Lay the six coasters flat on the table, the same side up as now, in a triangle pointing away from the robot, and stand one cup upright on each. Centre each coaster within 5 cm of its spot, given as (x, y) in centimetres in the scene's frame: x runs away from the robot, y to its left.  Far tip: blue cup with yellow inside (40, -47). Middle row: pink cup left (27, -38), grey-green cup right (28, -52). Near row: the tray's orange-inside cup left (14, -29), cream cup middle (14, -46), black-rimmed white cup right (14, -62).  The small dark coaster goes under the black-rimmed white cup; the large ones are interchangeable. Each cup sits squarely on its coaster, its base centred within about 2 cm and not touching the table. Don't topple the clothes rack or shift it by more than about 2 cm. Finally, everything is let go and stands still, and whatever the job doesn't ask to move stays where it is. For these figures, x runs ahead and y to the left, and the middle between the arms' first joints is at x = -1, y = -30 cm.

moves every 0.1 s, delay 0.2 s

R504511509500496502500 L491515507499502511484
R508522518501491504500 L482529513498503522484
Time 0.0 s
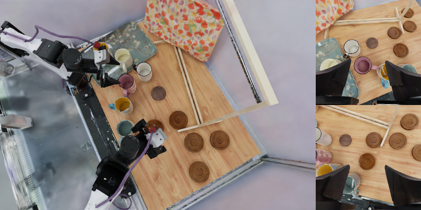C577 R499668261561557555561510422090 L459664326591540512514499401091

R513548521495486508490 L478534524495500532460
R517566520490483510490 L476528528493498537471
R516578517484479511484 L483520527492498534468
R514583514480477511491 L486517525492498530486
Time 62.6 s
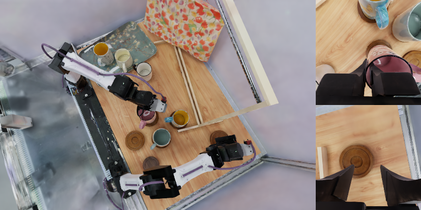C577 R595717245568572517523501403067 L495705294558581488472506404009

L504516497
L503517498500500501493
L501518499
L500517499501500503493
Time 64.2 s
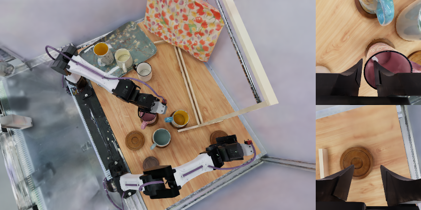C577 R596717245570569518523502403067 L494710294555583489472506404030

R496540499499500504500 L486456527499497498500
R495538499499500505500 L472472551500494499500
R494536499499500504500 L465477573501491498500
R493535498498500504500 L459484587502488499500
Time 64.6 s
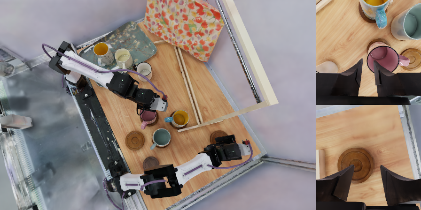C577 R597721245571568518523502403067 L494697296556582489473505404030

R493535498498500505500 L459488589503488498500
R493533498498500505500 L460493586503488498500
R493531498499500505500 L459500584504488499500
R494528498499500504500 L461501582504488499500
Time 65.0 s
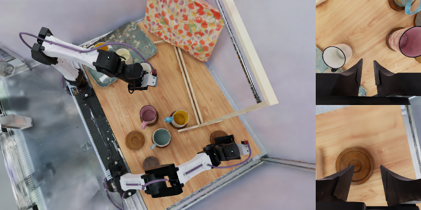C577 R597724245571568518523501403067 L482693322558582499488506401030

R494526499499500504500 L463502581503489498500
R493526498499500504500 L465502580503490497500
R493527498499500504500 L465504580504491497500
R493525498499500504500 L467506579505493497500
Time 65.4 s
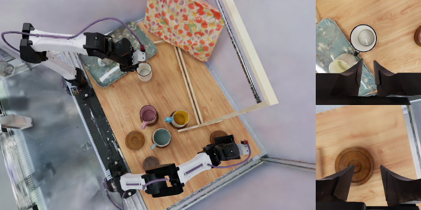C577 R597724245571568518523501403067 L469694350556582511507509401030

R495518498499500503500 L469508578505495497500
R499506499 L474512569506497497500
R497506499 L479516560506499497500
R497506499 L486524534504503499500
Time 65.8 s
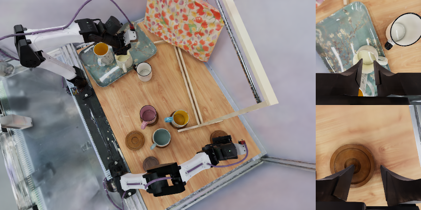C577 R596729245569570518524502403067 L457696376554581523524512403030

R496506499 L491530516502504502500
R496506499 L497523503501505501500
R496506499 L501512500501504500500
R496505499 L502502501502503498500
